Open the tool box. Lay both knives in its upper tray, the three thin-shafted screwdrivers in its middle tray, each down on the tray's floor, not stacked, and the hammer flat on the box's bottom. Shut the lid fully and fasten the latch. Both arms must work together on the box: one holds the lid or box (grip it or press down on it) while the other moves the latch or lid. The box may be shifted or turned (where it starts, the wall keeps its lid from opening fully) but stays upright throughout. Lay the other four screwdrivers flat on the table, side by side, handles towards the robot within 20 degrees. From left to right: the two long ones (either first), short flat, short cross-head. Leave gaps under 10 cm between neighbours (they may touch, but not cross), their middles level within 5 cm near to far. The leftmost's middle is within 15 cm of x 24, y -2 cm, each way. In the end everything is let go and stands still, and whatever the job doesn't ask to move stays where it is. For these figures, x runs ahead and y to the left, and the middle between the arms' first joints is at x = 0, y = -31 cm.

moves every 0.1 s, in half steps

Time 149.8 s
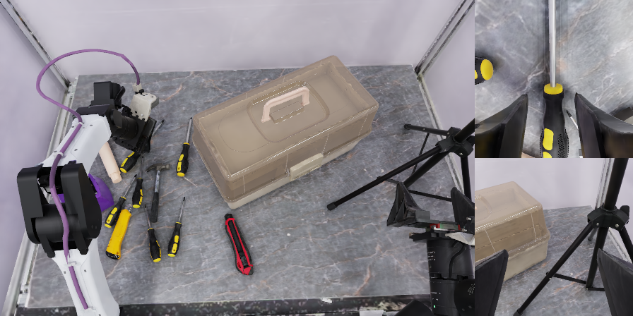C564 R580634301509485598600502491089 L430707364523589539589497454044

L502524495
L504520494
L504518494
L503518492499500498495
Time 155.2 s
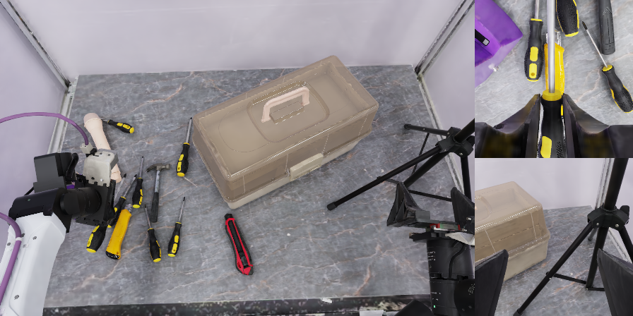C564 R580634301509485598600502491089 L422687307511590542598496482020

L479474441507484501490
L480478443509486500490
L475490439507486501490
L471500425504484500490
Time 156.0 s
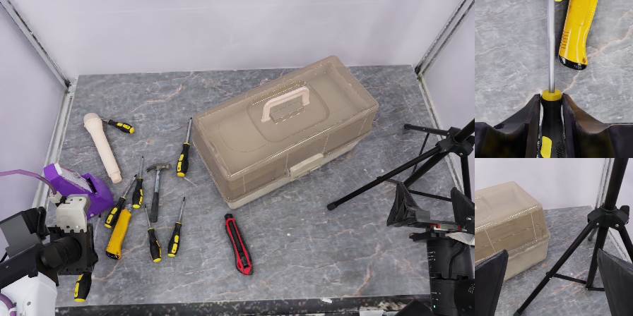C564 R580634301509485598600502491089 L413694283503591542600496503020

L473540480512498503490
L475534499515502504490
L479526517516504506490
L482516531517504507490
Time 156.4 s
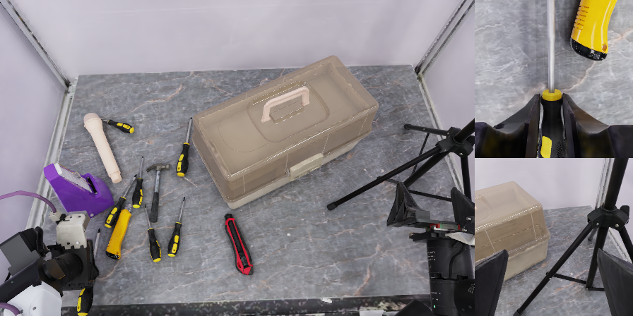C564 R580634301509485598600502491089 L412703278503591541600494506020

L486512536517506507490
L486508536516504506490
L486498531516504506490
L488494530516504506490
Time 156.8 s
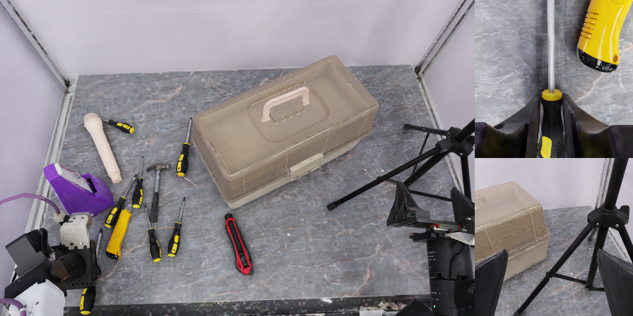C564 R580634301509485598600502491089 L411707279502591542600495506020

L490494529515504504490
L492496530513504505490
L492498530512504503490
L493498528512504503490
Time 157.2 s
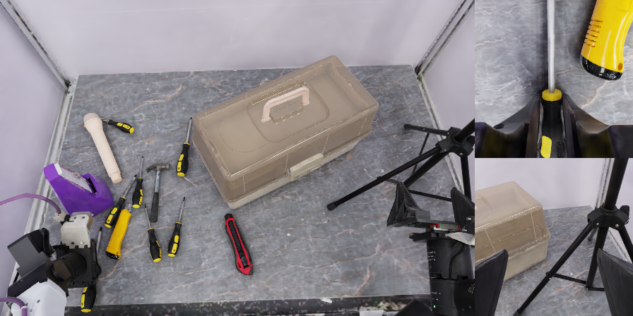C564 R580634301509485598600502491089 L410709281501590544600496506020

L494498525511502504490
L496496520510502502490
L499496516507502501490
L500496513507502501490
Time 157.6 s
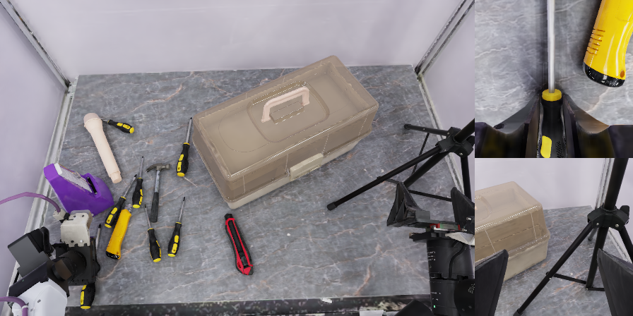C564 R580634301509485598600502491089 L409709282500589546600498505020

L499496512506502499490
L499496512506502499514
L500496513506502499514
L502496513506502499513
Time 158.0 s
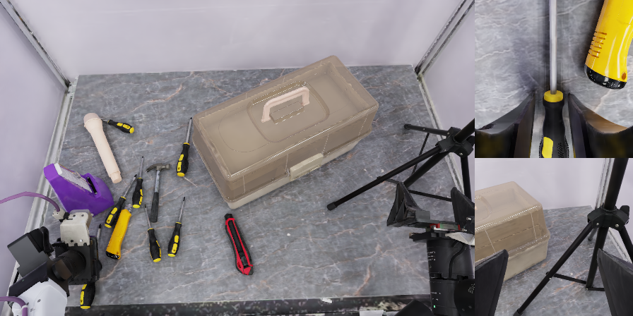C564 R580634301509485598600502491089 L409708283499589546600498505032

L504496509
L505496506
L505496506
L504496505
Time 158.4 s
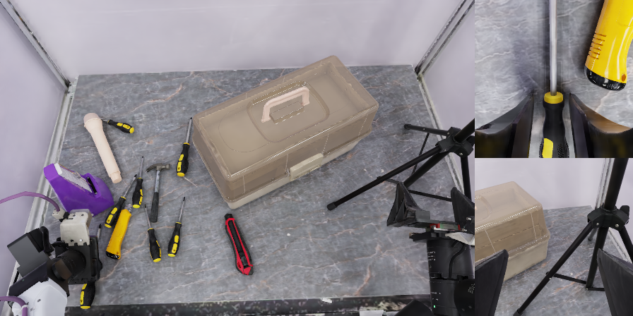C564 R580634301509485598600502491089 L409708283500588547600498505033

L504498505
L504498503
hold
hold
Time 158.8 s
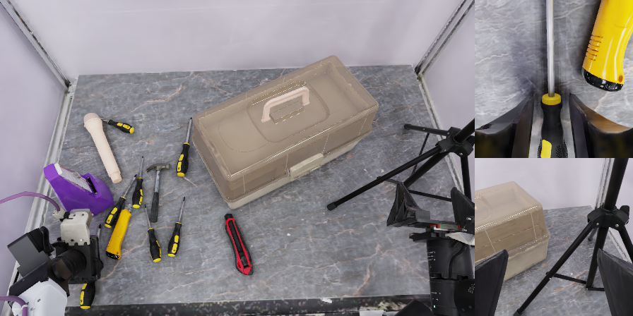C564 R580634301509485598600502491089 L409708284501588547600497504033

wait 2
L501488497
L500478496
L502452490
L503424488
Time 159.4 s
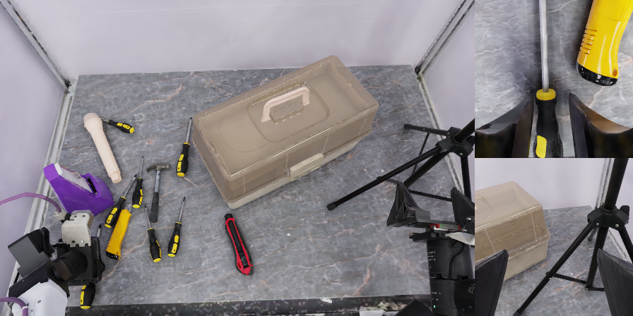C564 R580634301509485598600502491089 L411707282503589546600495504033

L510412517502502499500
L516412543
L531440565500502496500
L538460575498498492500
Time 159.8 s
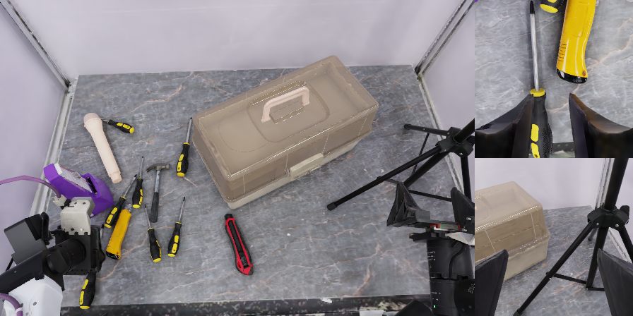C564 R580634301509485598600502491089 L416698288508588547600493497033

L529470579497492493500
L520470588501488497500
L517462600509488500500
L515456610514488502500
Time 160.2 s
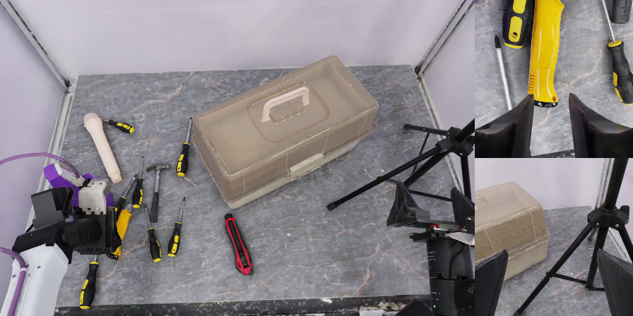C564 R580634301509485598600502491089 L424698297515590540599485496033

L516458612513488500500
L519460613512488501500
L519460613513490500500
L523460613513490498500
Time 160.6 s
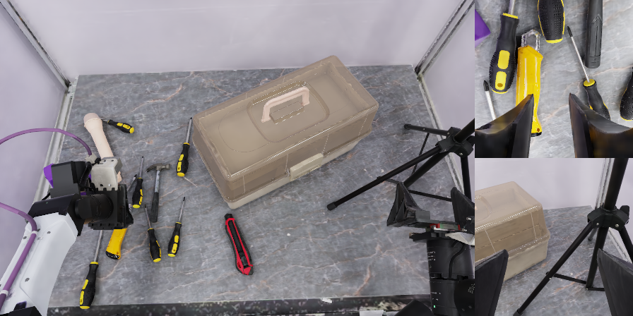C564 R580634301509485598600502491089 L429697309519590539598481496033

L524460615513490498500
L526460614513492498500
L527460613513492498500
L529460612512494497500
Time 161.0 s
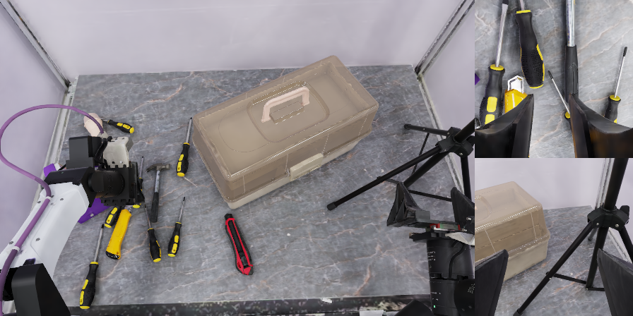C564 R580634301509485598600502491089 L435695323522589539597477496033

L528460611512494497500
L533462611511494495500
L537462604510494493500
L538462599509496491500
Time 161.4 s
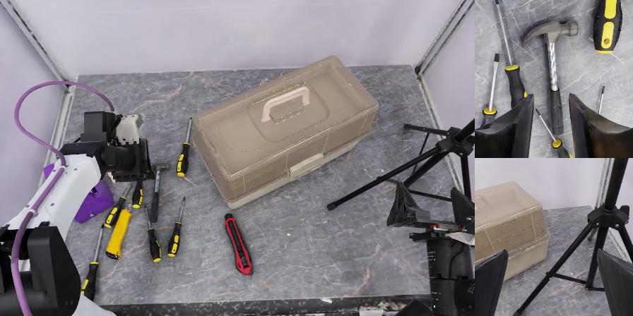C564 R580634301509485598600502491089 L441694337525588540597475496033

L540462598506496490505
L542462597506498490505
L544462597506498490500
L543464586505498491500
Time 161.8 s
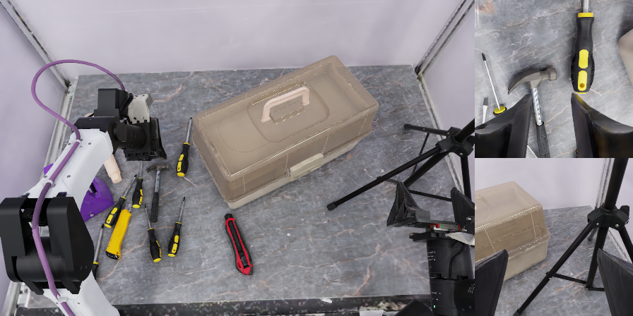C564 R580634301509485598600502491089 L447693351529587540595470495037

L537464573505498491500
L529466561505498493500
L523468549504498494500
L520468542505498496500
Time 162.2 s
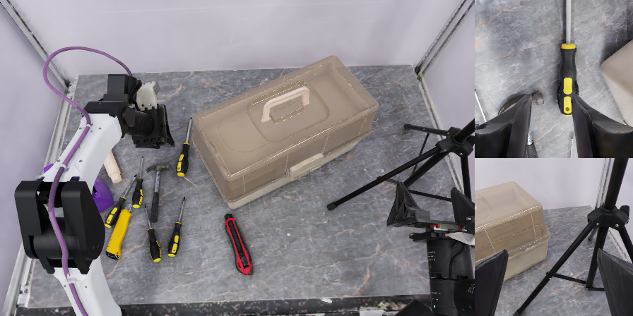C564 R580634301509485598600502491089 L451692359532586540594467494037

L517468536505498496500
L516468532505498497500
L513468532505496497500
L513468532507496497500
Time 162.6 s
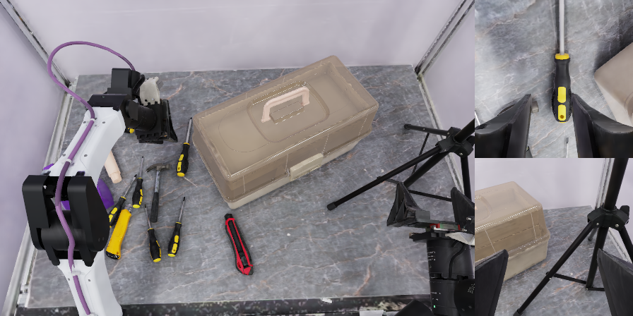C564 R580634301509485598600502491089 L453692362534586539594466495037

L513468532507498497500
L513468532507498497500
L509468529508498498500
L509470523506498499500
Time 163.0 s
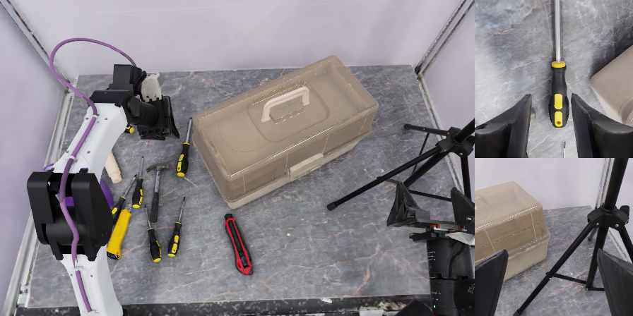C564 R580634301509485598600502491089 L454692364535585539593465495037

L506470517506498499500
L504470518506498499500
L504470518509498500500
L504470518509498500500
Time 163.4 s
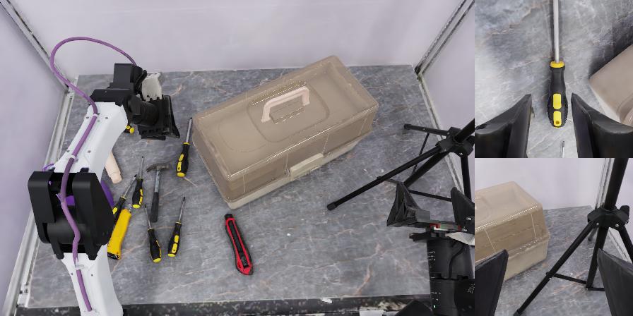C564 R580634301509485598600502491089 L454691365535585538593464495037

L503472516509498500500
L502478513507498501500
L499486507
L497492504
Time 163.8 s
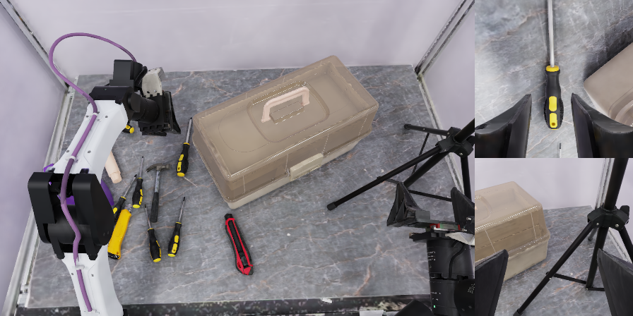C564 R580634301509485598600502491089 L455689366535584541593464494037

L496494502
L496494502
L496494502
L496494502
L496494502
L498494501
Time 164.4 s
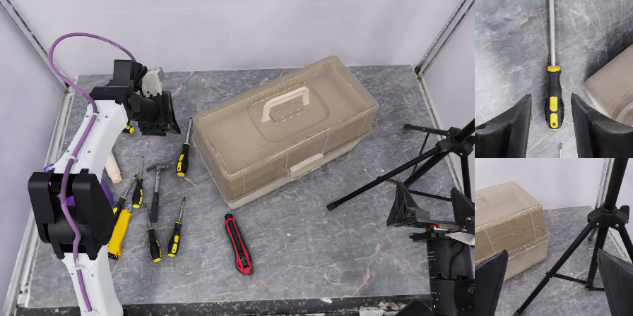C564 R580634301509485598600502491089 L455689366534585541593465495037

L498494501
L498494501
L500494500
L500494500
L500494500
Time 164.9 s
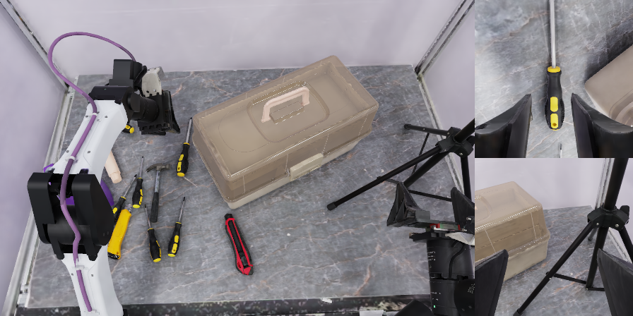C564 R580634301509485598600502491089 L454689366534584542593465495037

hold
hold
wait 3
L505512496497500499500
L507522492495502498500
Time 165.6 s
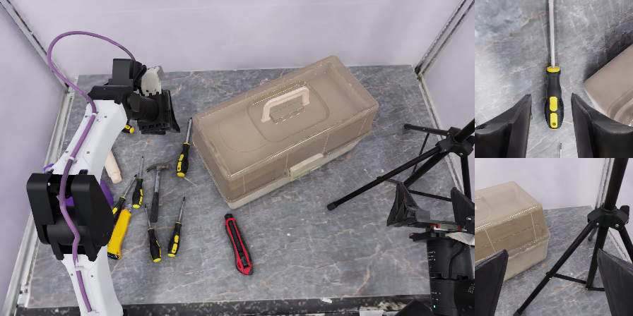C564 R580634301509485598600502491089 L454688367534584542593465494037

L514546482491502495500
L519568475487504495500
L519564475487502495500
L524560484488502494500
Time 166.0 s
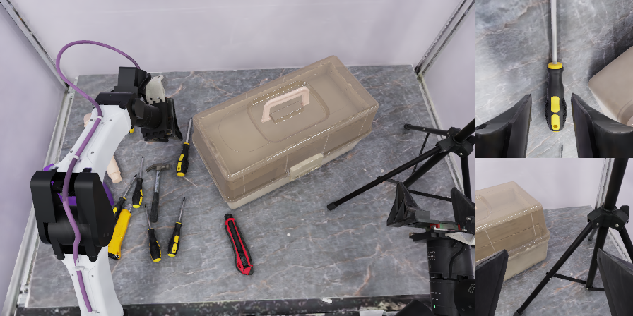C564 R580634301509485598600502491089 L456694364534586538593465495037

L525558492492502493500
L524564491490502494500
L523568491488502494500
L523568493488502494500
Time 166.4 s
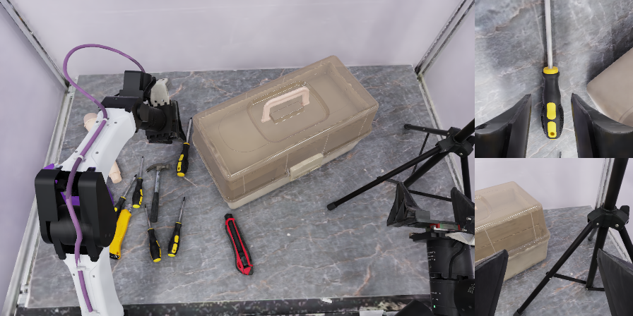C564 R580634301509485598600502491089 L458696364535585539593464494037

L520568495488500494500
L518570491488500494500
L515568490487500495500
L515568490487500495500
